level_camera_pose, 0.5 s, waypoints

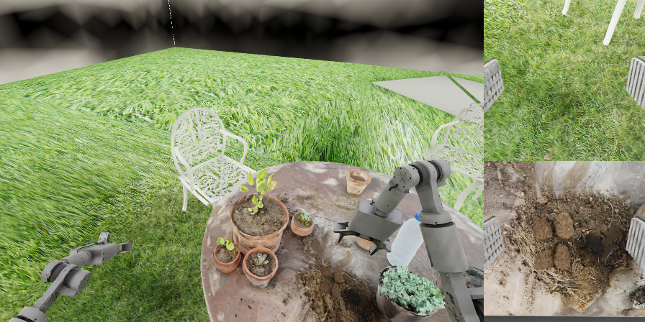R 349 605 432, 4 98 20, 91 5 -41, 81. L -460 756 544, -3 68 73, 100 1 3, 81. Base. Head 0 34. Camera 797, 1 56 83, 100 -1 0
R587651358504598520591505459081 L385689386497568573600501503081 B500500500 E500500

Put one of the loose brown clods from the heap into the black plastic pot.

R587651358504598519591505459081 B513502506
